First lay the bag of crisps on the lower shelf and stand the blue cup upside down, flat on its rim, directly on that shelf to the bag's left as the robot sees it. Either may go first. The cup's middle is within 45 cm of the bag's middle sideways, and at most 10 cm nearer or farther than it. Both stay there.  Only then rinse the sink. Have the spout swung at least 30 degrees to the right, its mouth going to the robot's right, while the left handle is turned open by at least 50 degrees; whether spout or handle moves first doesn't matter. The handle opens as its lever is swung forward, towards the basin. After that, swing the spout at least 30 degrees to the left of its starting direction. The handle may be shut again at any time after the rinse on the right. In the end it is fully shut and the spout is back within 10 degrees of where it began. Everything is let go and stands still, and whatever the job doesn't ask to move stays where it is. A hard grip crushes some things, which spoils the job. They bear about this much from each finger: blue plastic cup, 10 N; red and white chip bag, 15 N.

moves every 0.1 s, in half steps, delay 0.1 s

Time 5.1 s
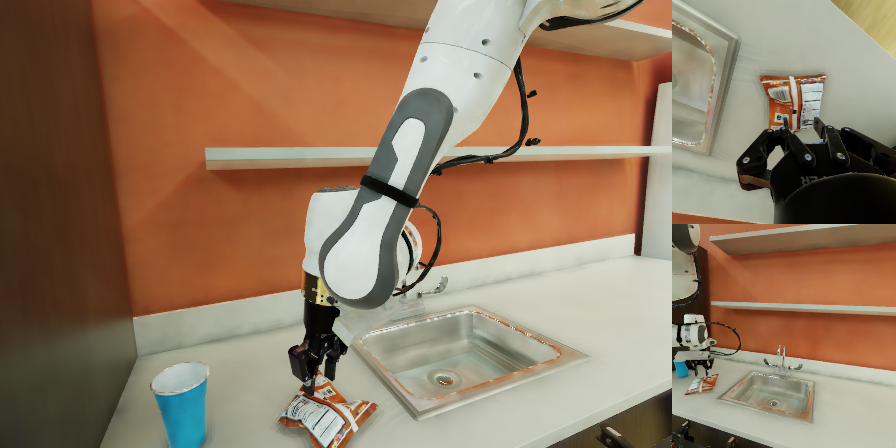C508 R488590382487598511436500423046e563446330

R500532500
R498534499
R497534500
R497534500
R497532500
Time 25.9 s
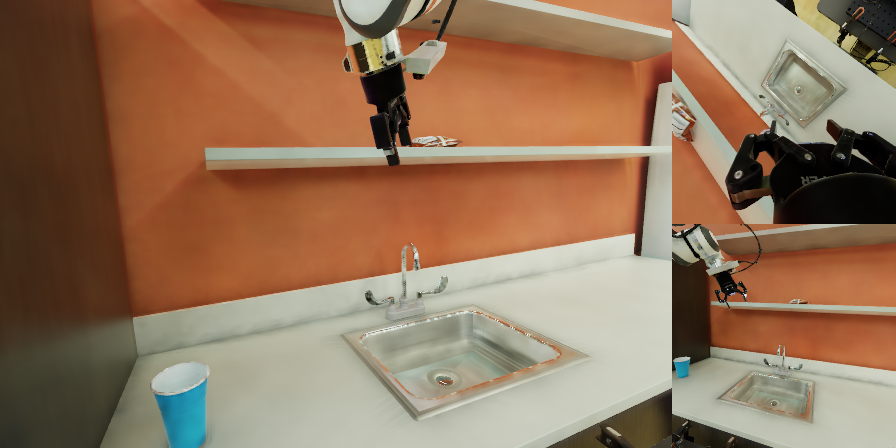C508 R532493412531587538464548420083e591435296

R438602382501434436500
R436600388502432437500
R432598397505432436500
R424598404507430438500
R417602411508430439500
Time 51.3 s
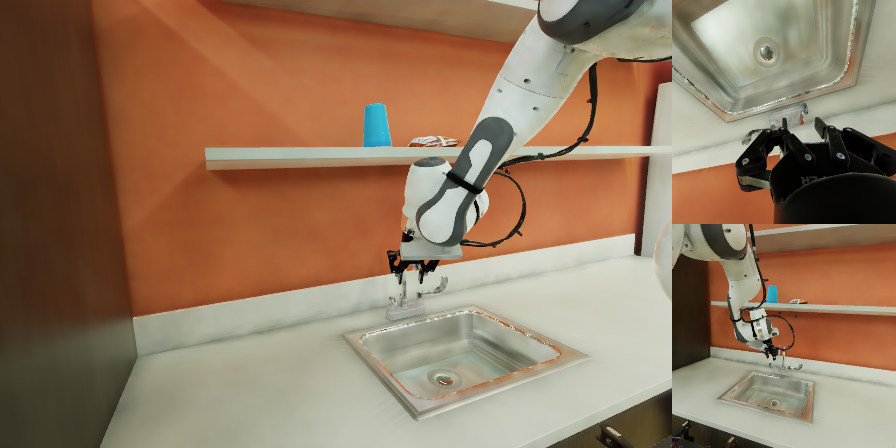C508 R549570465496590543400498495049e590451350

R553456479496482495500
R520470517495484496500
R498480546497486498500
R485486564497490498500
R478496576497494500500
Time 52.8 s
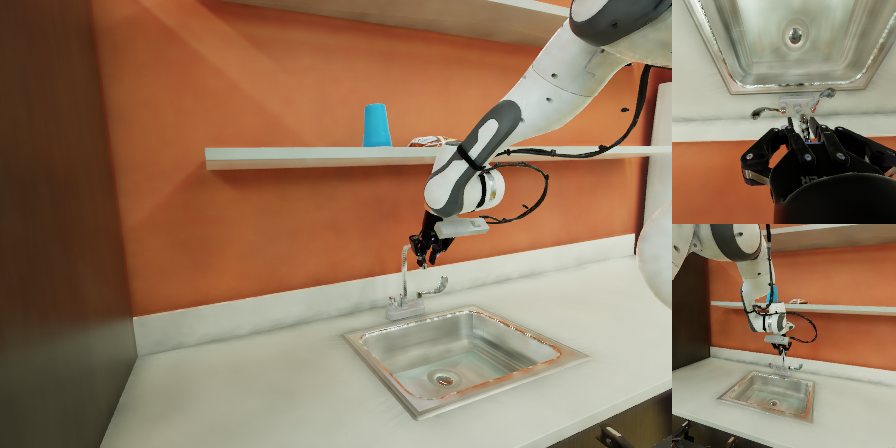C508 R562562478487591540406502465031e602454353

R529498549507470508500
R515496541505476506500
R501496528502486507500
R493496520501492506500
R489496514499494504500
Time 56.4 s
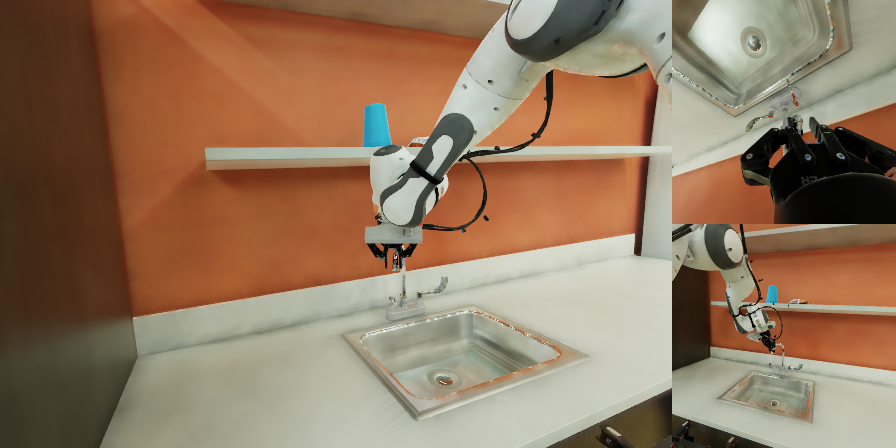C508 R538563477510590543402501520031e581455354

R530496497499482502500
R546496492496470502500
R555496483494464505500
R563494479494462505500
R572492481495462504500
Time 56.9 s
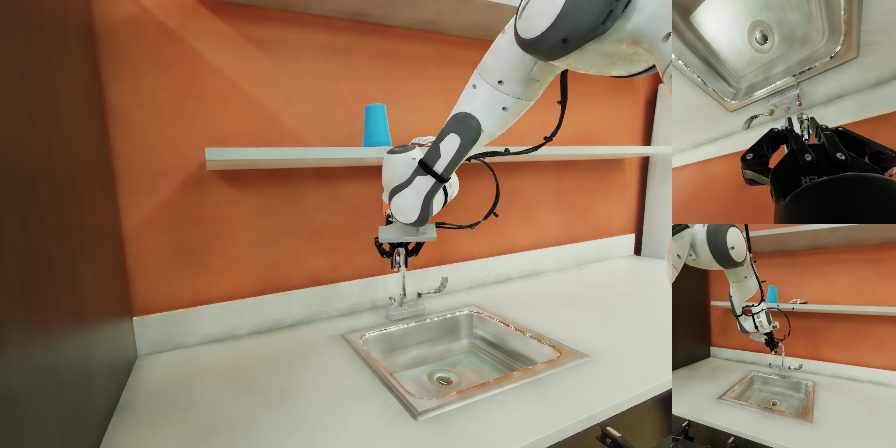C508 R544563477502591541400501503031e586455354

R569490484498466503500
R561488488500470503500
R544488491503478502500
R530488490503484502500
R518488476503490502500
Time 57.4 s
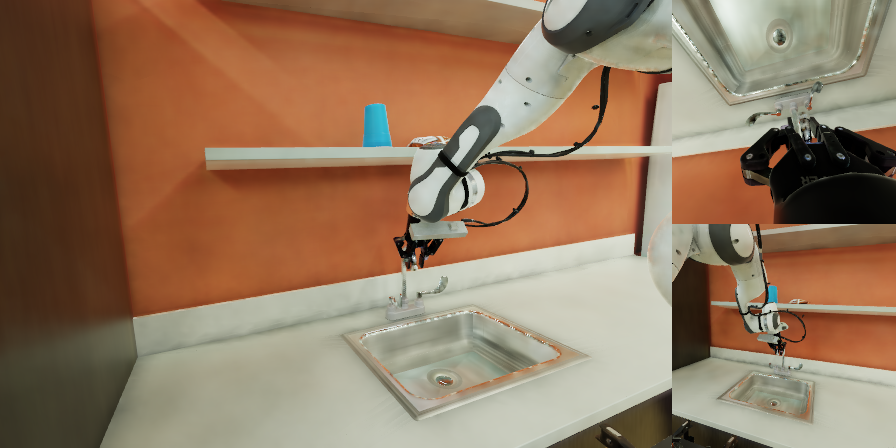C508 R553564477495592539401501485031e593454353

R514488461
R514490424
R514490391
R497494383504508501518
R481498388504512501518
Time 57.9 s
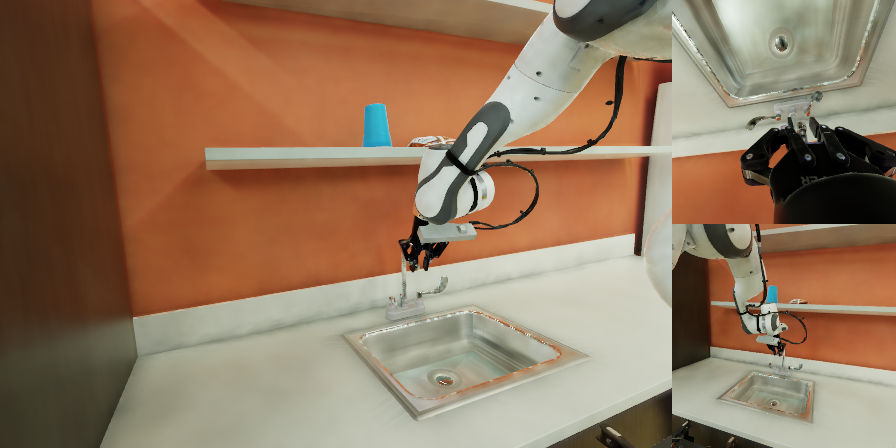C508 R554565468493592539402500481035e593451350

R452508417504522501514
R431518449507528500505
R429534485510530500500
R436546512510532503500
R459568545509530504500
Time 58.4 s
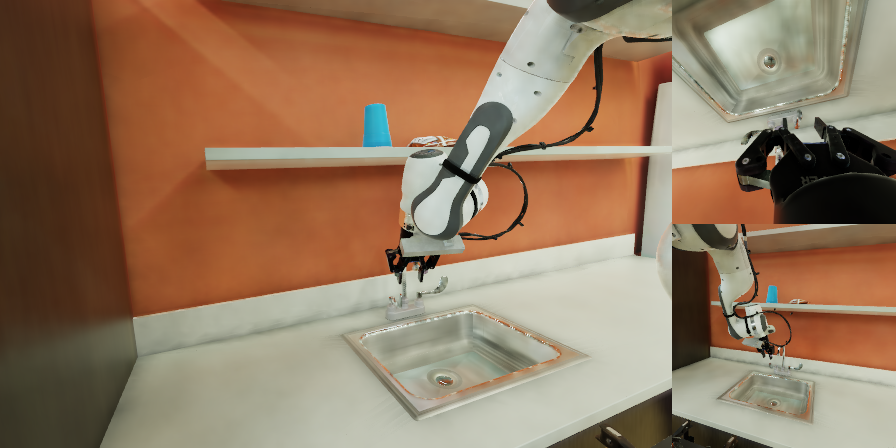C508 R544569458499591541400502492049e587449346

R478586573508526503500
R492590578506518505500
R496588576506512505500
R493568562506506505500
R491546548508504503500
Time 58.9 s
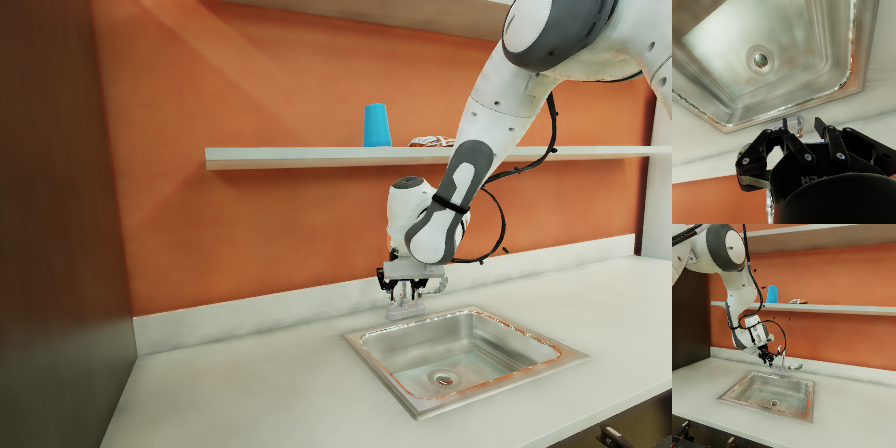C508 R541584466503591541400502504049e580458356

R485520534508506503500
R480502523509510502500
R469494515512520501483
R462492511516528499483
R453492513518538499486
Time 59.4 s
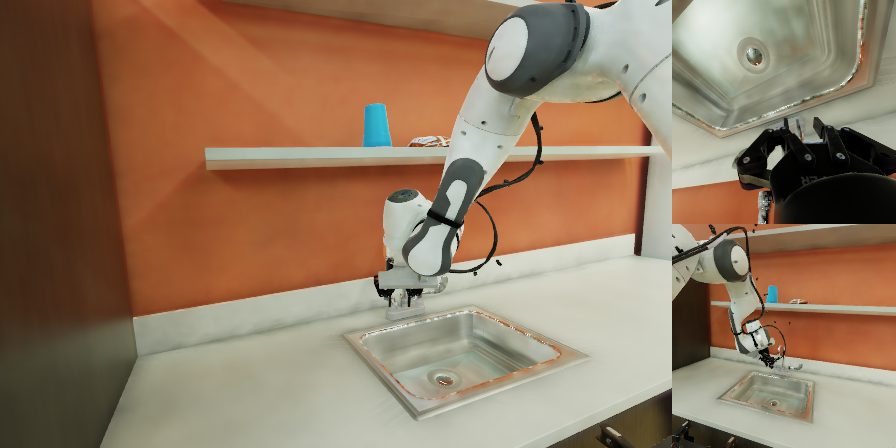C508 R539589470505590543400501510040e576463360

R449494515520544497500
R442494524522550497500
R439494532525554494500
R441494543526554492500
R442494551526554492500
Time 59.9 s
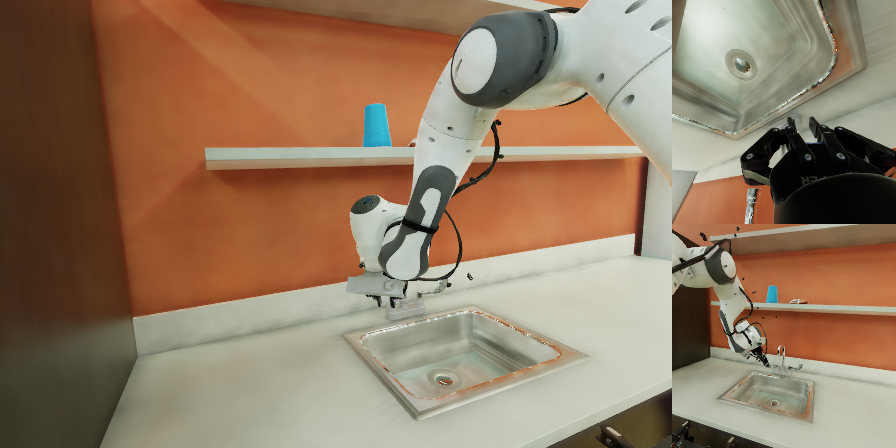C508 R530589471524584548409503541031e562467358

R450494557523552492500
R455496561522550494500
R461498566518540496500
R464500565513530500500
R471500559510518500500
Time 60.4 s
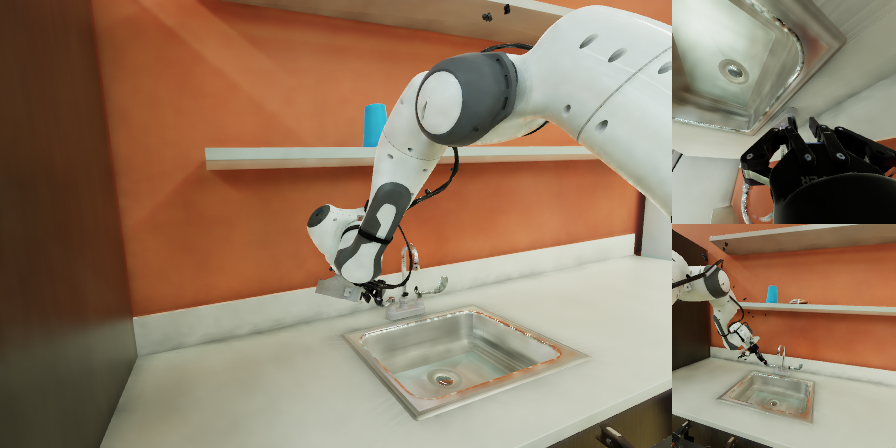C508 R523588477542578547423503564031e551477360

R479500552508510503500
R483498537506506502500
R488498526505504504500
R491496518
R491496516
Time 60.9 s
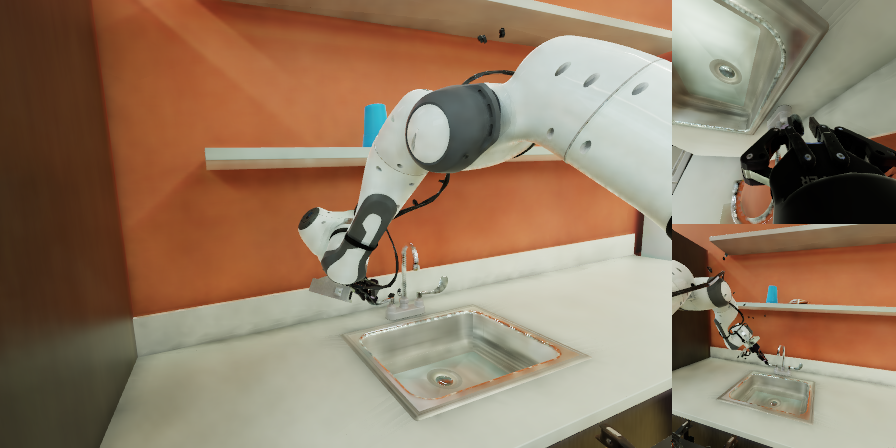C508 R521588482544577546426502567031e549483362

R484486508
R479474502
R464442478503500502540
R450410453503500502540
R452382417503500502540
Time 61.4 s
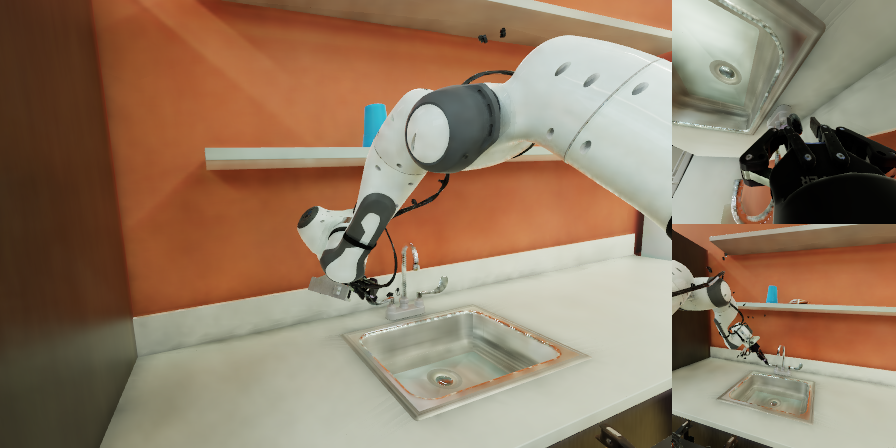C508 R518585482544577547426501567043e549480360

R471372381502502501540
R497398380499502502531
R518426389497504500522
R530458420499504502513
R531482445
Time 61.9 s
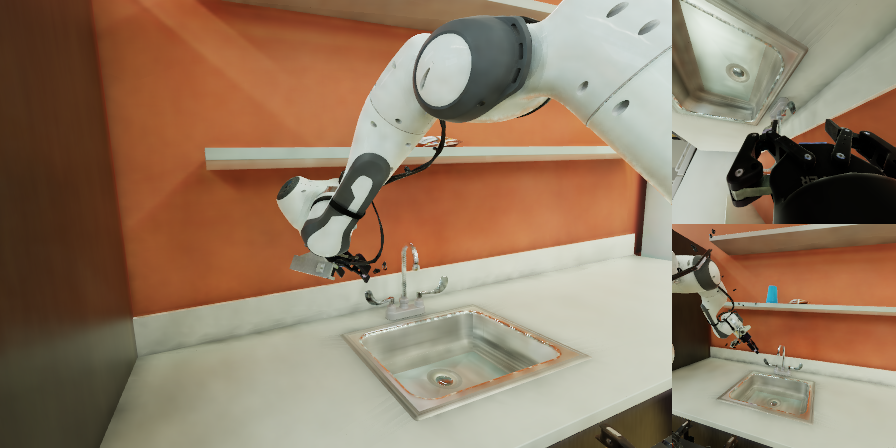C508 R512568468543576548425501566083e549469351

R527492463
R519496474
R513494480
R509492482
R508490483
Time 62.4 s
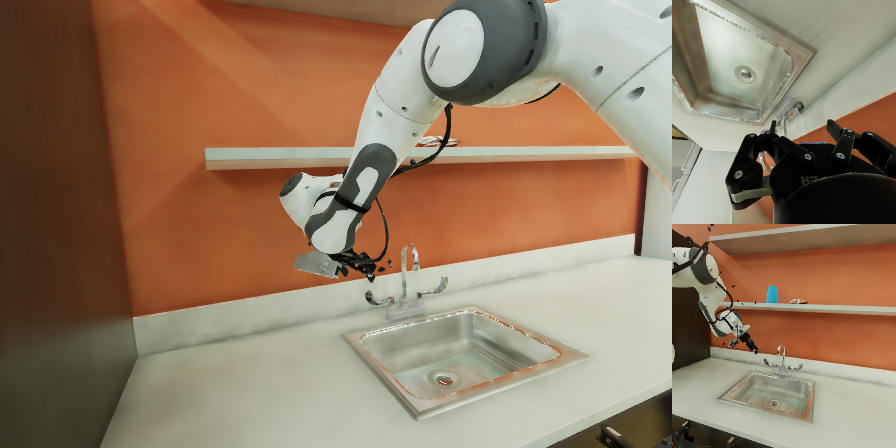C508 R514568465544577547427501568083e551465349

R506494485
R504498491
R502502497
R502504501
R499504504
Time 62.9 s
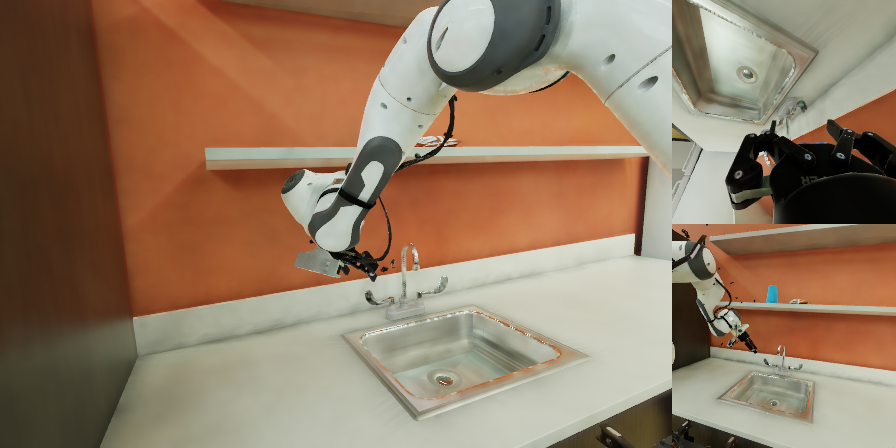C508 R515566463543577547426500568083e551462347

R499502504
R496502505
R496502505
R496502505
R496502505
R496502505
R496502505
R496502505
R496502505
R496502505
R496502505
R498502503
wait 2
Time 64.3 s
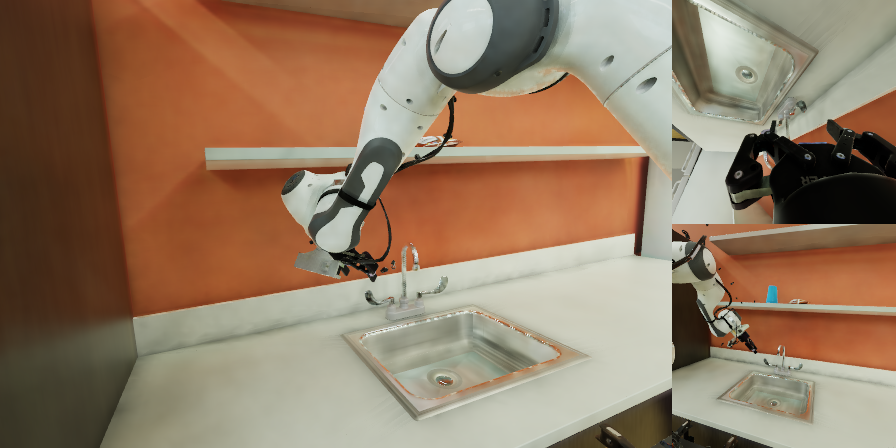C508 R515567463543576548426500568083e551463347

hold
hold
hold
hold
hold
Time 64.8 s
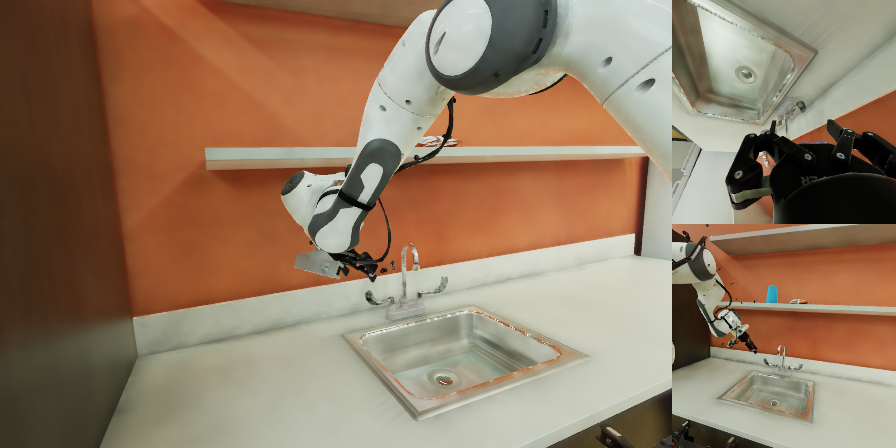C508 R515567464543576548426500567083e551463347

done
